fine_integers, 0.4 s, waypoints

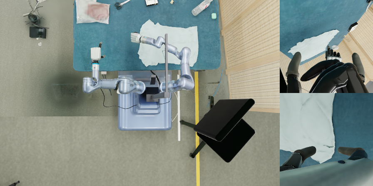R 438 102 131, 20 -32 -93, 16 94 -29, 43, tips -3 94 123, -14 132 144, -27 84 109, -35 83 78, -49 86 64. L 320 411 205, 47 -67 -57, 85 18 50, 98, tips 30 66 140, 39 151 145, 49 71 98, 49 79 70, 61 81 55. Camera -123 196 1939, 4 -6 -100, -1 -100 6
43808,10166,13134,1843,28802,-4560,4289,-298,9375,12299,-1379,13186,14432,-2727,8386,10869,-3546,8277,7804,-4945,8647,6402,32013,41065,20488,15696,15186,-1727,9797,2960,6633,13993,3879,15143,14467,4883,7063,9754,4938,7911,7001,6055,8139,5482

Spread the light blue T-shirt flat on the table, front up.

43294,9801,16988,1791,28721,-4617,5018,-290,9402,12261,-1382,13135,14426,-2726,8385,10866,-3546,8277,7804,-4945,8648,6400,32013,41065,20488,15696,15186,-1727,9800,2958,6634,13994,3878,15146,14466,4882,7062,9752,4938,7911,7001,6055,8140,5482
